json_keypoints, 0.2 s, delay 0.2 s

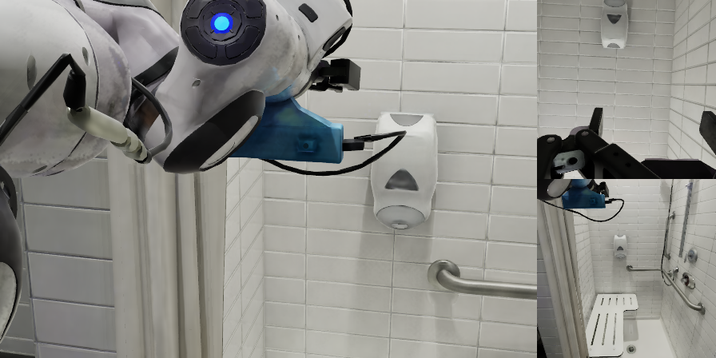R 585 -110 1047, 93 15 -32, -16 99 -1, 88. Camera -304 -439 1223, 88 37 -30, 39 -92 0
{"arm": {"points": [472.7, -127.9, 1085.9, 593.5, -163.6, 1047.7, 576.3, -57.0, 1046.3]}}

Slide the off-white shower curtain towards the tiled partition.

{"arm": {"points": [419.7, -137.6, 1112.4, 540.7, -169.6, 1071.8, 520.6, -63.5, 1071.7]}}
